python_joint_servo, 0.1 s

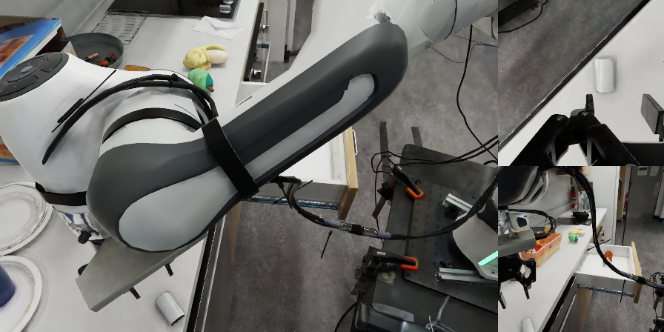R joints 27 34 11 -82 1 111 64, 553 422 306, -13 6 -99, 47 88 -1, 52. Camera 341 538 809, 26 -58 -77, -91 -40 0
arm.servo_j([0.466, 0.592, 0.187, -1.423, 0.022, 1.937, 1.117])
arm.gripper.move(0.052)

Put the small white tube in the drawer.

arm.servo_j([0.471, 0.612, 0.187, -1.460, 0.016, 1.994, 1.104])
